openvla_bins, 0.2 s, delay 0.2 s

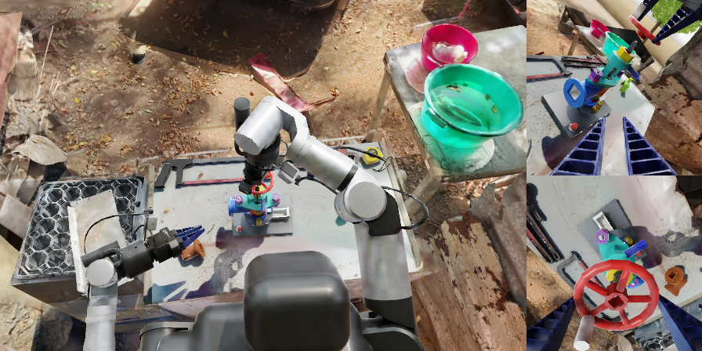R -14 11 983, 2 45 89, -48 79 -38, 93. L -188 158 1011, 83 -41 38, 51 25 -83, 23. Camera 1204, -2 -44 -90

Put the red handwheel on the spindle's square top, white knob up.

126 129 129 128 127 126 195 128 128 128 128 128 128 56
